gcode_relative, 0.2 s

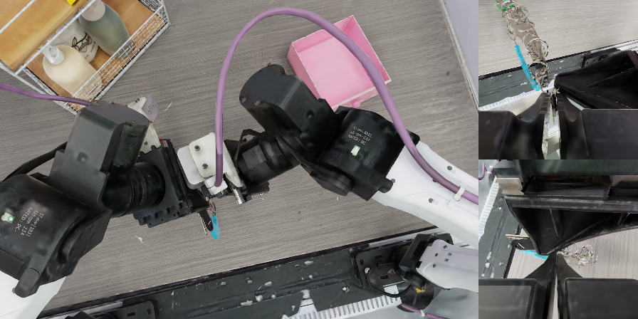R 197 41 244, -19 87 -45, 98 20 -3, 2. L 189 61 250, 13 -48 -87, 8 -87 49, 7. Camera 141 5 764, 18 -4 -98, -22 -98 0

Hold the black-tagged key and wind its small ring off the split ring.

T1 G91 G1 X-0.7 Y0.1 Z0.0 A0.5 B0.0 C0.0 S12.4
T2 G91 G1 X0.5 Y-0.4 Z0.9 A-0.1 B-0.2 C0.0 S0.0
